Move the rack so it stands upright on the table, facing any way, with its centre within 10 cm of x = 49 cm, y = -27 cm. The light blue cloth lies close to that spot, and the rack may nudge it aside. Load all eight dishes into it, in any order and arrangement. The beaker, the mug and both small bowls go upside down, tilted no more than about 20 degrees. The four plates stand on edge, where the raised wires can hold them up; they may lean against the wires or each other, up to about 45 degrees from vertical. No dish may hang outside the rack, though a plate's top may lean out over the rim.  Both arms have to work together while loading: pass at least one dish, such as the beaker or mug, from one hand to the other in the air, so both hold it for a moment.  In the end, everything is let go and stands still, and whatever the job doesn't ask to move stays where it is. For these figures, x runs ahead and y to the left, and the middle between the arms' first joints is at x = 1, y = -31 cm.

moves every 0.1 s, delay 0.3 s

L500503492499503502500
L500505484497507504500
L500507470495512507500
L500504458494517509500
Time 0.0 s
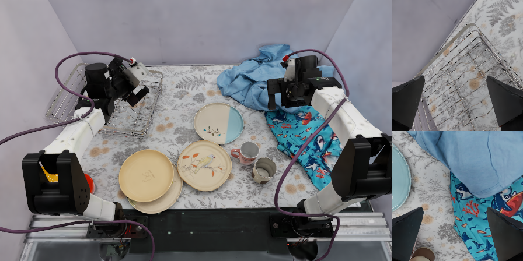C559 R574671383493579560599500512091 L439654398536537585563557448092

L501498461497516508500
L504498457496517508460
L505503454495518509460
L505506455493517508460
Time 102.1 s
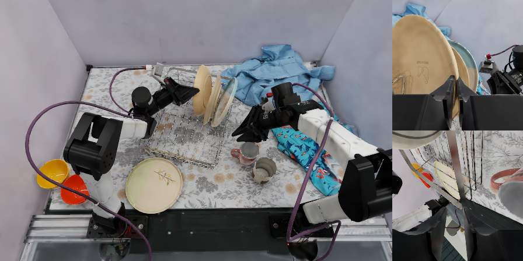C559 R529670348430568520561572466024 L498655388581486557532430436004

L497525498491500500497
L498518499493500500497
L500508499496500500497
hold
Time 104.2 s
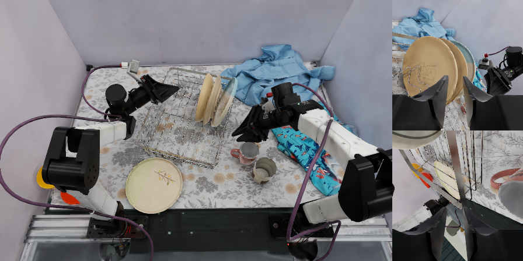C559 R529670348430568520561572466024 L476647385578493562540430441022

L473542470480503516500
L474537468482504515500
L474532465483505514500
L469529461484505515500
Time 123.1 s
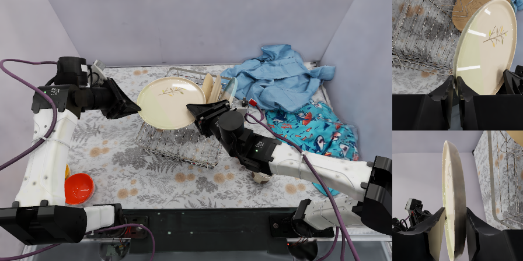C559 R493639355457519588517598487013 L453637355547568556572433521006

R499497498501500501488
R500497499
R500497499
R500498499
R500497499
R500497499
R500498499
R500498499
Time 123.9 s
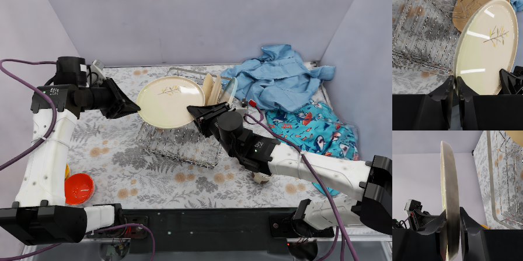C559 R493639355457519588516598487013 L453637355547568556572433521006

R500498499
R500498499
R500498499
R500498499
R500498499
hold
R500495500 L500502499499499500516
R500492500501499502490 L500504499499499500516
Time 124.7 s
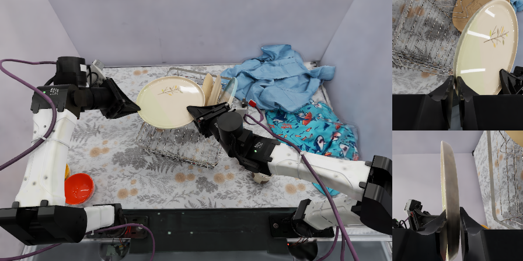C559 R493639355457518588516598487013 L453637355547568556572433521006

R500492500 L500504499499499500515
R501492501 L499506499
R502492502501501503490 L492499498497499501500
R502492502501501503490 L485489496497499501500
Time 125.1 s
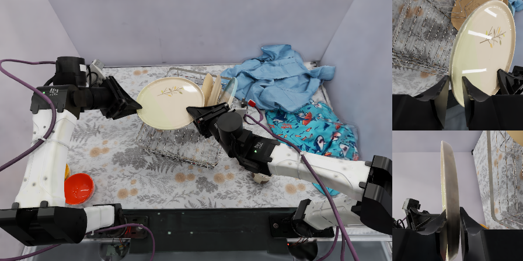C559 R493639355456519588517598488013 L453637355547567557571433520021

R502491505501502499490 L475481492496498506500
R502490508501503497490 L467476489495497512500
R503488514501506491490 L462496481491496518500
R503484519502508486490 L458517473487494523500
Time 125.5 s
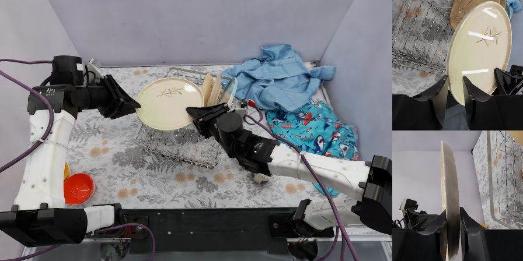C559 R493640354456519588518598488013 L451633354547566558571432520022

R503480519503508489490 L465529475486494519500
R506480520503509489490 L466536475487494520515
R509484520503510488490 L466538475490494520515
R509486522503511486490 L464543474490494521511
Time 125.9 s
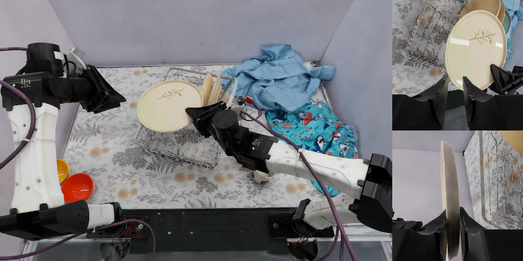C559 R492641356458524588529595488013 L443626352537571560577440523022

R509486522503511485490 L462545474491493521500
R510486522503512484490 L462546478492493521500
R511485522503512484490 L462547480492494521500
R512485522503512484490 L462546482493494521500
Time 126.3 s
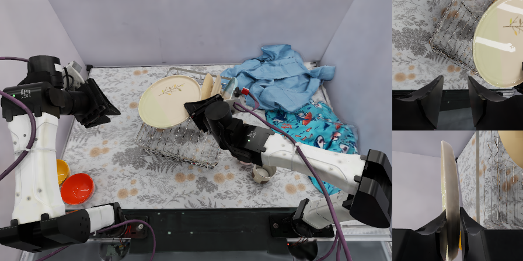C559 R491639359466528590543590489013 L435636344522579557583455531036

R514486522503512483490 L462545484494494520500
R514487521503512483490 L463545484494494520500
R515488521504512482490 L463544483495494520500
R515488521504513482490 L462543483494494520500
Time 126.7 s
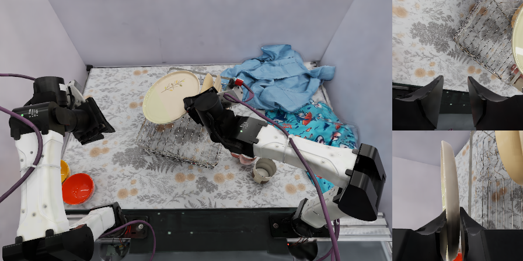C559 R491638363473530592554583488013 L429647338510584554587466536036

R516488520504513482490 L462543482494494520500
R516488520504513481490 L461542482494494521500
R518488520504513481490 L461542481493494521500
R519489519504514481490 L461541481493494521500
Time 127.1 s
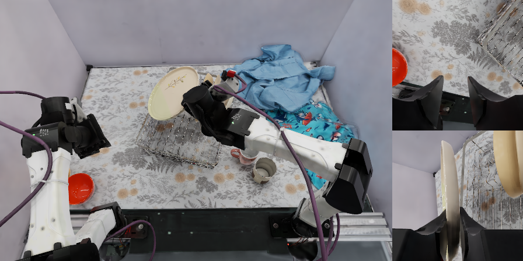C559 R491637367483532593566574487013 L422659332497585552589478541036

R519490518504514480490 L460539480493494522500
R520490518503514480490 L459539478493493522500
R521491517503514480490 L459536478492493522500
R521491513503512484490 L466525483493494518500
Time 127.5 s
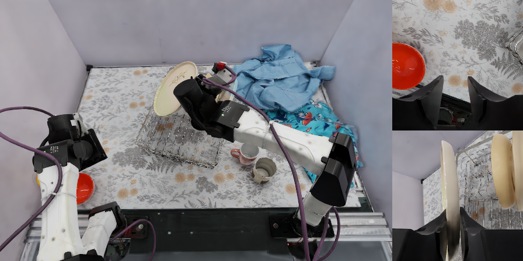C559 R491636372493532595578561485013 L414672327481585549588494546036

R522492513504513481490 L475514489494496513500
R522493516504514477490 L482506494495498510500
R520493519505516473490 L486506493494498507500
R520495519505517471490 L488507491493498506500
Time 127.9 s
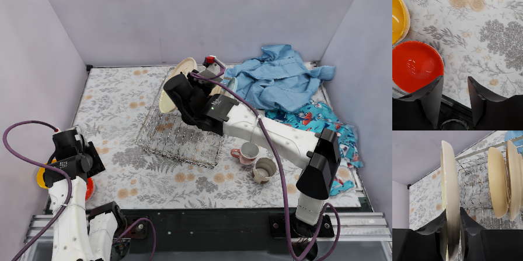C559 R491636375501531595585550482013 L408680323468582547587505550036

R523498516504517469490 L490508490492497505500
R524498514504518467490 L491508491493497504500
R524497512504517468490 L494506493495498503500
R524495509504517470490 L497504495497499502500
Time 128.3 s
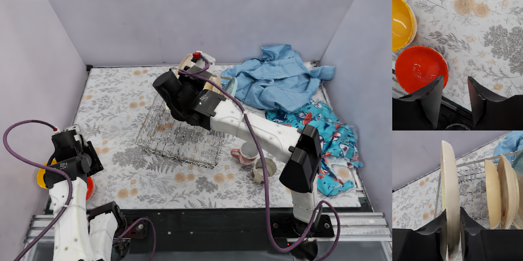C559 R490637381512527596591536479013 L406679323465581548586508550036

R525495506504516472490 L498500497
R525493504504515474490 L500499499
R525491504504515475490
R522489505505515477490
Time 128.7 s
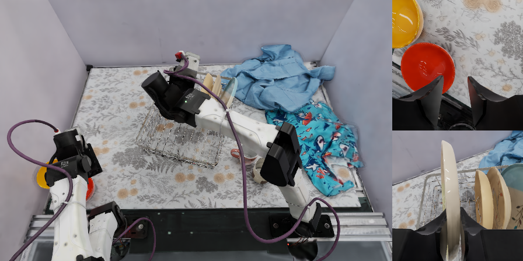C559 R489640385524521595595516473013 L404681321461582543585514551036

R520488504505514481490
R520487502505513485490
R521486499504512489490
R521485498504511492490
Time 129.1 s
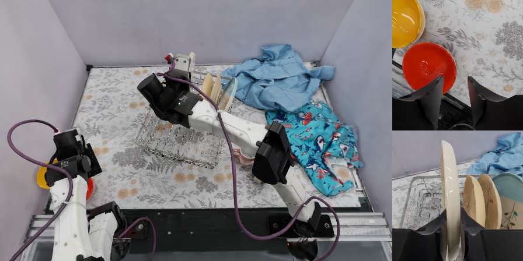C559 R490642387531515594595499469013 L404681321461582542585514551036

R520487497503510493490
R520488498503510493490
R518489498503509493490
R516492498502508494490
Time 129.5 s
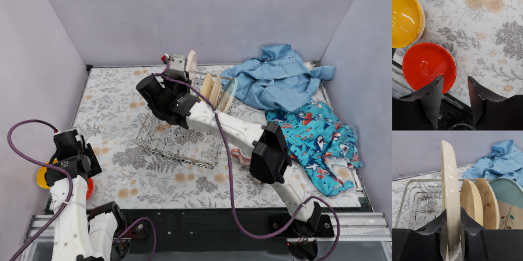C559 R490642388533512593594494467013 L404681321461582542585514551036

R512495498501506496490
R508498498501504498490
R505500498
R502505499
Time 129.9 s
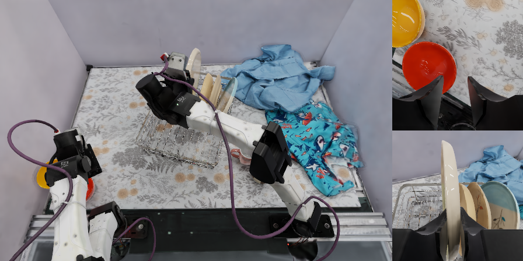C559 R493639387538508592592491462013 L404682321461582542585514551036

R501506500
R500506500
R500506500
R500505500
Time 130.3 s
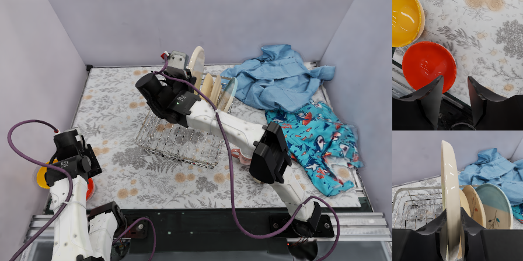C559 R494637387541506591591490459013 L404682321461582542585515551036

R500504500
hold
hold
R499498500
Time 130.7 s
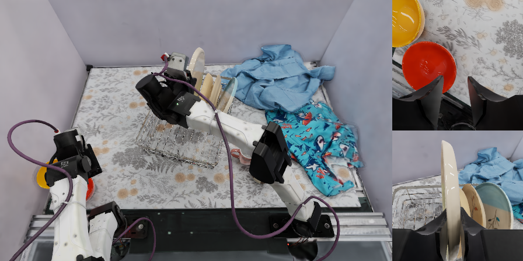C559 R494639387542507591591489459013 L404682321461582542585514551036

R499497500
R499497500
R499497500
R499498500
R499498500
R499498500
R499498500
R503499502
R507500503499499501490
R510501504
R512497504499499502490
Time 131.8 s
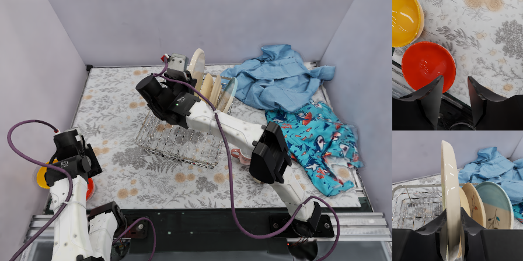C559 R494640387541507591591489460013 L404681321461582542585514551036

R512491505500500504490
R511488504502500505490
R511489503502500505490
R509490502502500504490
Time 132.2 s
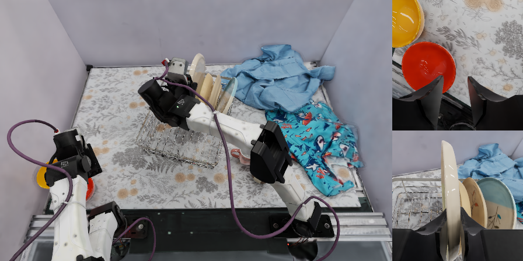C559 R495645388540510591591485462013 L404681321461582542585514551036

R507489502502501504490
R506487503503501504490
R506487502503501504490
R506487502502501504490
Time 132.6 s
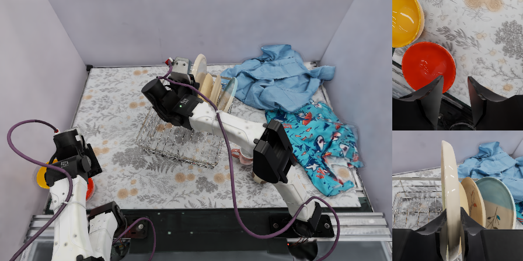C559 R497645388540511591591485462013 L404681321461582542585514551036

R506487502502501504490
R506488501502501503490
R505489500502501502490
R503491499
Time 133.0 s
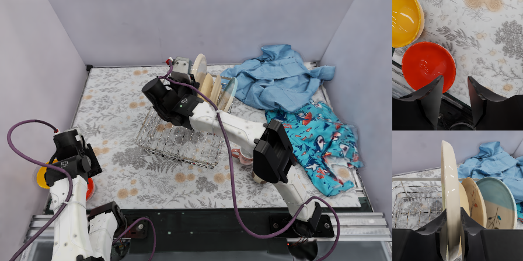C559 R497645388540511591591487462013 L404681321461582542585514551036

R500496499
R499502500
R498506501
R498506501
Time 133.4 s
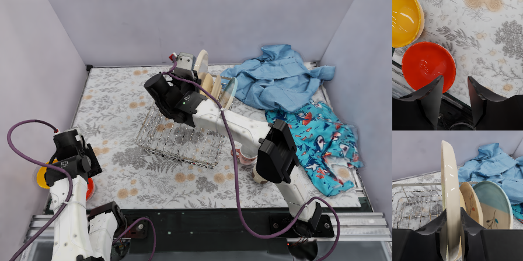C559 R498641388540510591592490461013 L404681321461582542585514551036

R498506501
R499507500
R499507500
R499507500
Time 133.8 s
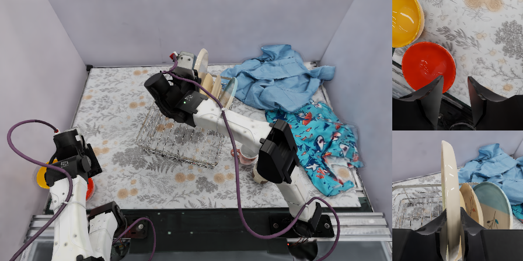C559 R498640388540510591592491461013 L404681321461582542585514551036

R499505500
R499505500
R499504500
R499509501 L497511500
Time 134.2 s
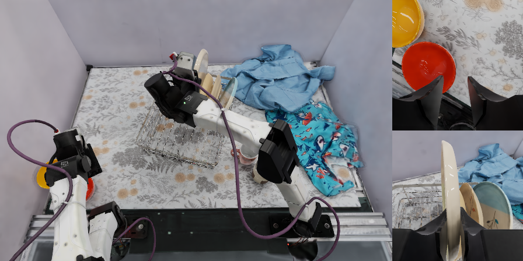C559 R498641388540510591592491461013 L404681321461582542585514551036

R500514501 L495521499
R498525502 L494532499
R497532502 L493541497
R495533502 L494539499
R494533503 L494534501
R495531502501500502490 L495529503501503501500
R495528502501500503490 L496525502501503501500
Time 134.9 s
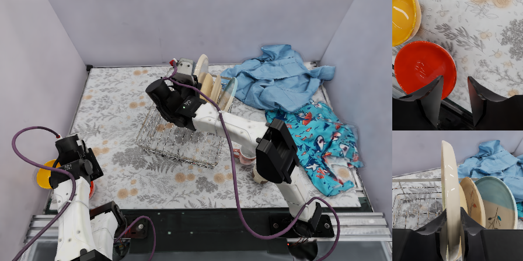C559 R499648388540510591591488461013 L403689320462583540584513553036

R496521501501500503490 L497518502500503501500
R496526502499499502490 L498513501
R495530502498498502490 L499510500
R495533502497497502490 L500510498
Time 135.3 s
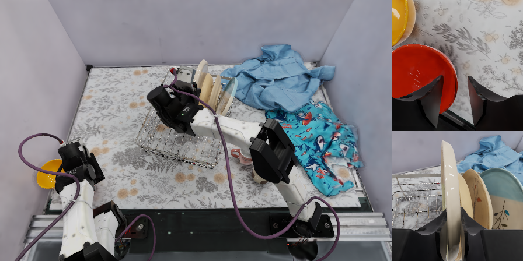C559 R498653389541508591591491459013 L401696320461582542584513553036

R495533502496497500490 L501510497
R496527502497497501490 L501511496
R497521502 L501509496
R497519502499499502490 L501505497
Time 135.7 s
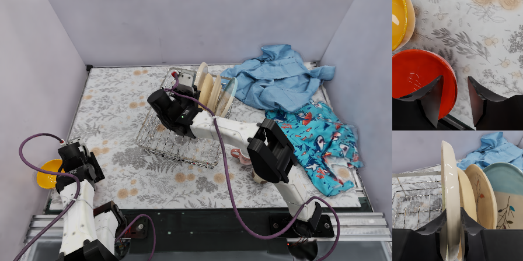C559 R498659389541509591591493460013 L400697321461581543584513552036

R498517501 L500501500
R498515501 L500500500501500500464
R499513501 L500501500500500500464
R499512501 L500501500500500500476
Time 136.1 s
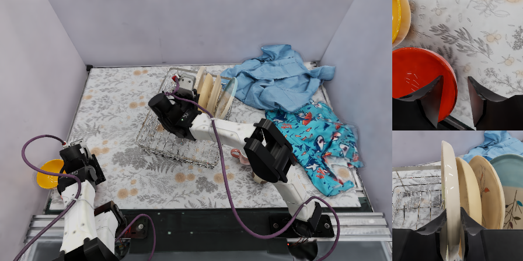C559 R497661389540509591592494460013 L401699320461582542585514551036

R499512501 L503503498499499499494
R499511501 L503502498500499499495
R500511501 L502502498499499499495
R500508500 L502502498
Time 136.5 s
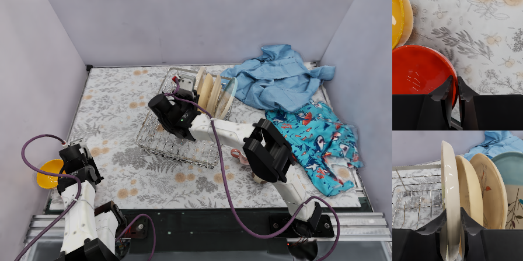C559 R497662389540510591592495460013 L400698320460581543585515551006

R501505500 L502503498
R501503500 L502502498
R501503500 L502502498
R501503500 L502502498
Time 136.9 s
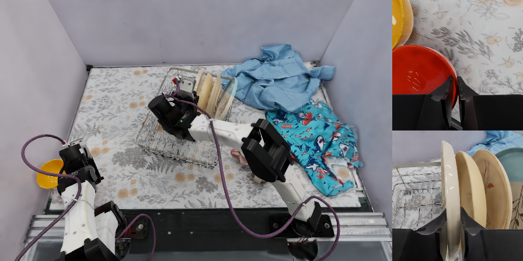C559 R496664389540510591592496460013 L400698320460581543585515551006

R501503500 L502502498
R501502500 L502502498
R501502500 L502502498
R501502500 L501502498
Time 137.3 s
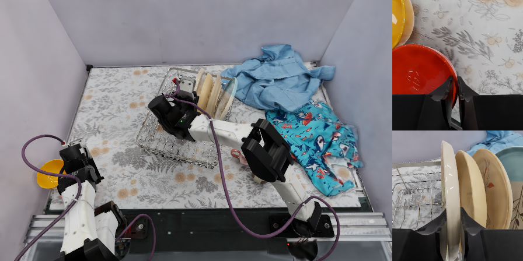C559 R496664389540510591592496460013 L400698320460581543584515552006

R501502500 L501502498
R501502500 L501502498
R501502500 L501502498
R501502500 L501502498
R501502500 L502502498
R501502500 L502502499
R501502500 L502502499
R501502500 L502502498
R498503501499499499514 L504491497
R495505501499499499512 L508480495
R495504501499499499511 L512468495500501493495
R499504501 L513458497501500487495
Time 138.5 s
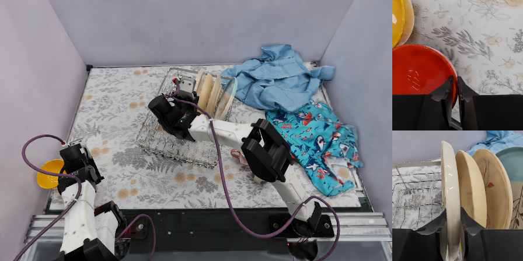C559 R496664389540510591592496460013 L400698320460581542584515552006

R496495492 L516448505504499482495
R493486484 L517441512506499481495
R489475474 L527441516506501478495
R487466466 L534443516506501476495
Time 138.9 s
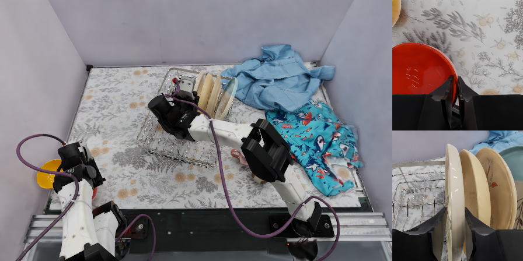C559 R495664389539511592592497462023 L406694316471588538586507551006

R487469469500498504500 L537447516507500478495
R487478474500495509500 L538451516507499480495
R492490481499493511500 L535455516507499483495
R493487487498491515500 L534456518507499484495
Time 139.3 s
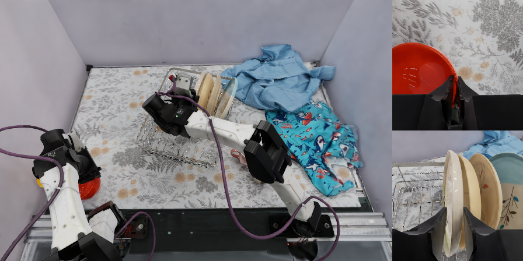C559 R495658385540512591592493461023 L414681319493593537584485552006

R493478490499489520500 L533456520507499484495
R488469494501488526500 L534456520508499485495
R487467496501487528500 L535455521508499484495
R486469499501486527500 L536455521508498484495
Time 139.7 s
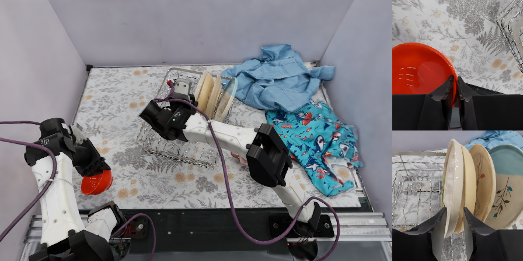C559 R494660378535519592594491466023 L426671322514592536577467554006

R487473500501486525500 L537455522508498483495
R486477500501488520500 L526463519509498488495
R485475499502488520500 L527462519509498488495
R485473498502487521500 L529460520510498487495
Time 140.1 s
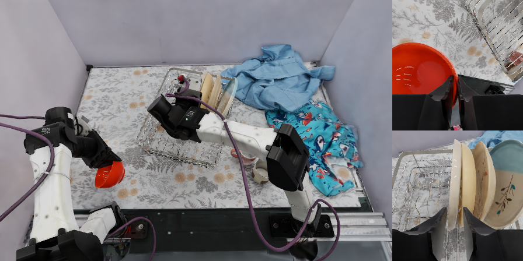C559 R495655377523527594596507474023 L437662325530589535570454555006

R488472497502485522500 L536455522510499485495
R488470499503488520500 L528460520511499488495
R487466499504487521500 L528459522511498487495
R486467498504486521500 L530457525512498486495
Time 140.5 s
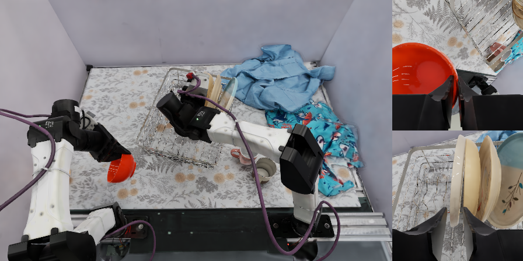C559 R496656376512532594597516482023 L446656328541584535562446557006

R488470495503484521500 L536452527513499484495
R488470497504487519500 L529456525514499487495
R487465496505486520540 L529454525514498485495
R486465494506485521540 L531451525514498484495
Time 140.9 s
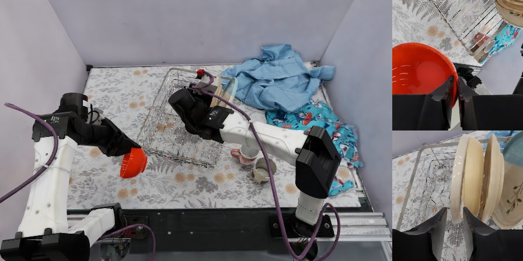C559 R497653376503535594596526488023 L454652330549580534555441559006

R488467492505484521539 L537446526515499481495
R487466494506487519513 L530451523515499485495
R486462493507486520508 L530448523515499484495
R486463490507485521500 L532445523515498482495
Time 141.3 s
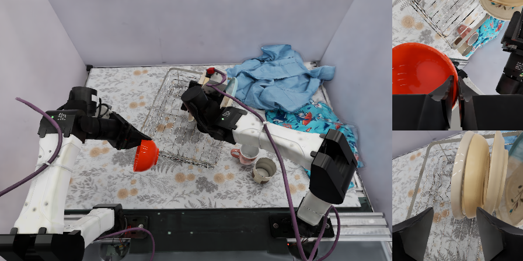C559 R499652375490537592593537496066 L464645333560572535544434561006

R489465488507483522500 L538440524516499480495
R490460486508483524500 L540437524516499477495
R488456484510483526500 L540434524516499476495
R486456482510483526500 L538435523516498476495
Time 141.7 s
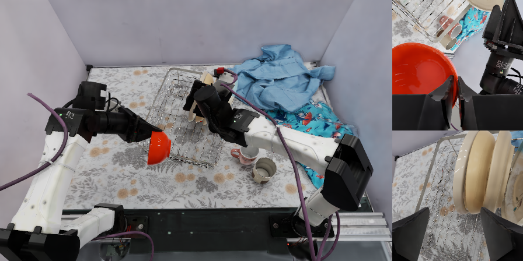C559 R499651373480536591590544502073 L471640336567565536535430562006

R487455477511481529500 L527444518515499481495
R488454473511480531500 L516454513515499486495
R490453467512479534500 L507463510514499491495
R489449463514479535500 L504469507514500494495
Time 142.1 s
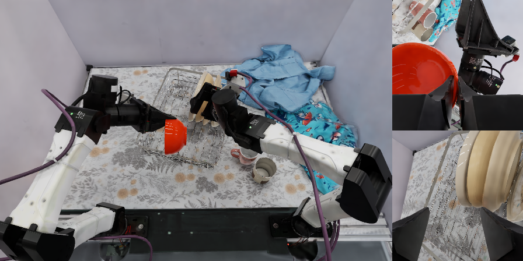C559 R502648368464531588581557513073 L484630341577551539520423561006

R489447460515479537500 L503472505514500495495
R490447458515480537500 L503473505514501496495
R492446457515481538500 L503474504513501496495
R495445457516482537500 L502477502512501497495
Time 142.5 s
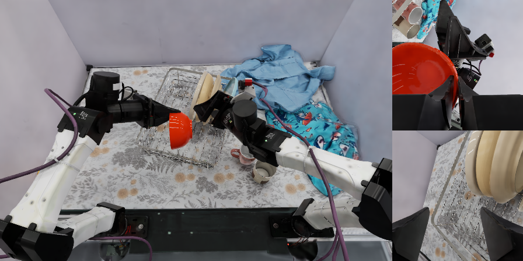C559 R503647359447520582565572525073 L485627343578547541515422561006

R494447466515485531500 L501480501510501498495
R495447466515486530500 L501484499508501498495
R496448467514487529500 L501488499505501499495
R499453466513487528500 L501494499
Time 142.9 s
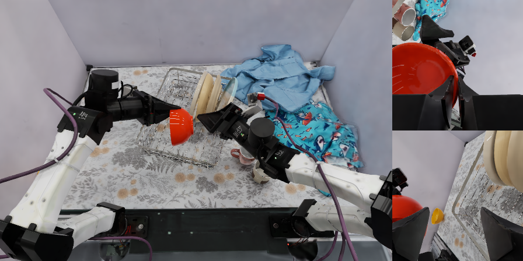C559 R504646351437505578546582532073 L485625344579543543514418556006

R499455470512488524500
R499454471512489522500 L500502501
R499455472512489521500 L499503501
R500458472511489520500 L499503501
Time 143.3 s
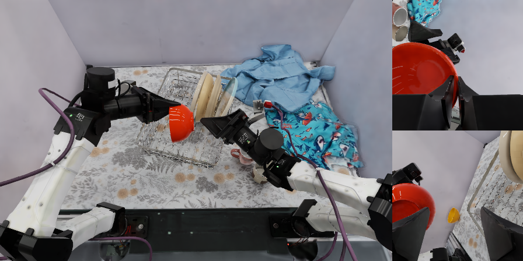C559 R505643347434491575531587537073 L486620344580539545512415551006

R500462472511490519500 L499503501
R500463472511490518500 L499504501
R500464472511490518500 L499504501
R500466475510491516500 L499504501
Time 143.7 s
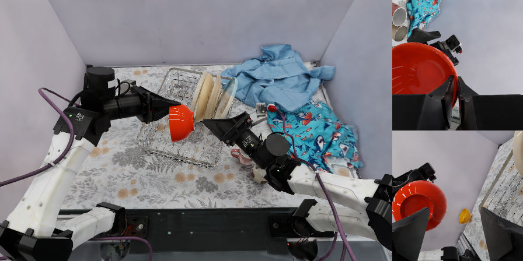C559 R506640344433482572520589541073 L486620344581538545512415551006

R500468478509492514500 L500504501
R498472480508492511500 L500503500
R498475482508492510500
R497476483508493509500
